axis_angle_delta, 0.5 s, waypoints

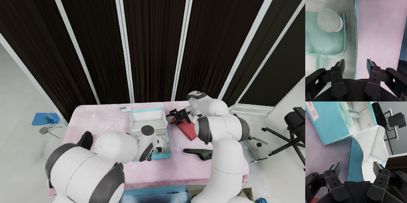R 613 -122 108, -9 86 -49, 32 50 81, 68. L 342 48 99, 1 0 -100, -100 -7 -1, 47. Camera -57 38 1090, 66 -2 -75, -3 -100 0

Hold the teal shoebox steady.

right position: 0.9 0.0 -0.7; rotation: -0.05 -0.05 -1.00 2.0
left position: 0.0 0.1 -0.4; rotation: -0.07 -0.89 0.44 0.7; gripper: 4.6
